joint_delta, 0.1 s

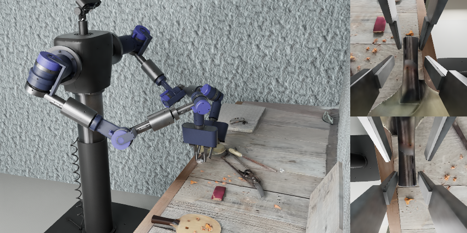R joints 151 -88 -104 -54 25 107 -56, 569 -86 74, 2 18 -98, 100 -6 0, 35. L joints 36 92 -57 -55 -60 71 50, 572 -43 73, -3 -70 -71, -100 4 0, 53. Camera 1009 -1686 881, -31 89 -34, 94 33 0

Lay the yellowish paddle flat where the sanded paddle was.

R500500500500500500500465 L497497499489500509492501
